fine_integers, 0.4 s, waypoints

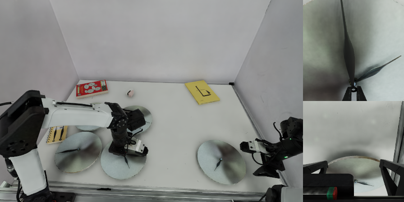R 172 -406 65, 7 34 -94, -97 23 1, 96. L 194 147 53, 0 4 -100, -98 20 1, 9. Camera -148 9 691, 73 3 -69, 5 -100 1
17169,-40555,6462,-17672,22403,3246,9558,19404,14738,5260,-19717,24141,425,857

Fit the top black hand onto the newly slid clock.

17168,-40554,6461,-17673,22402,3246,9560,18452,15618,3005,-19925,24201,1130,0
